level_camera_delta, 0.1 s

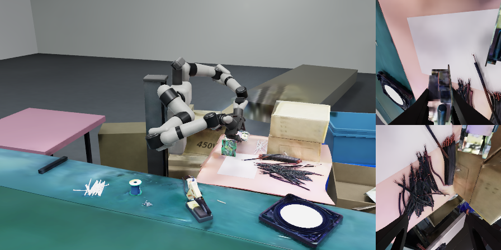R 278 646 1619, 62 70 36, 35 -65 67, 66. L 276 692 1774, -11 84 -53, 43 52 74, 22. Base. Camera 863, 0 34 94, 100 0 0

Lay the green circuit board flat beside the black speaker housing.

R505506502505501500502 L507499479495497504486 B500500500
